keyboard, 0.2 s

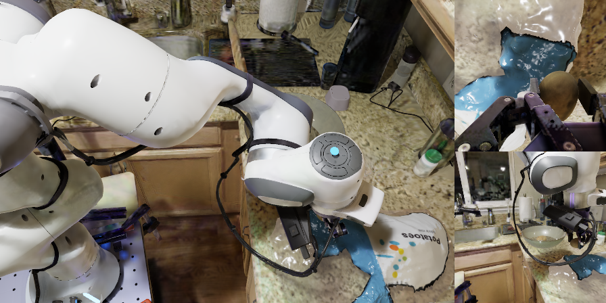R 222 699 350, 22 95 22, -28 -16 95, 46. Camera 863, 0 80 60, 100 0 0

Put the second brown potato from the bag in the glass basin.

> a4 w22 k1 q1 x40
